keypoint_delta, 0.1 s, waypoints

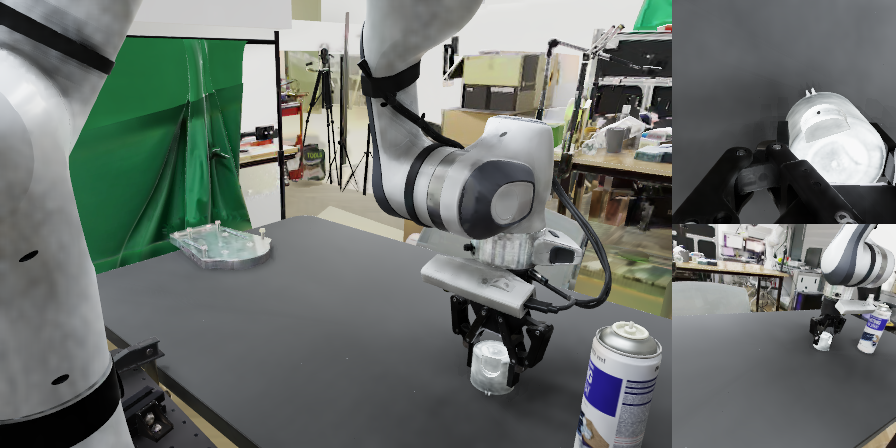R 219 415 611, 0 100 0, -67 1 74, 58. Camera 436, 0 31 95, 100 0 0

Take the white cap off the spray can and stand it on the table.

R503501503471501530525500469
